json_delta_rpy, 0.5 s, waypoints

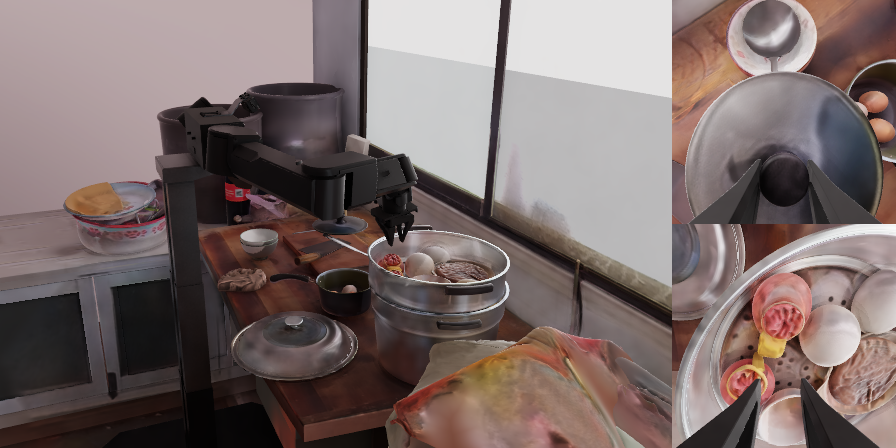R 367 -383 338, 15 11 -98, 98 8 16, 30. L 422 127 231, 42 -31 -85, -59 -81 0, 34. Camera -326 -1710 923, 35 87 -34, 93 -37 0

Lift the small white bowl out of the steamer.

{"right": {"position": {"x": 37.6, "y": -71.1, "z": -4.6}, "rotation": {"roll": -2.7, "pitch": 12.3, "yaw": 29.4}, "grip": 0.29}, "left": {"position": {"x": -57.1, "y": -180.9, "z": -42.0}, "rotation": {"roll": -0.5, "pitch": -0.2, "yaw": -12.3}, "grip": 0.30}}
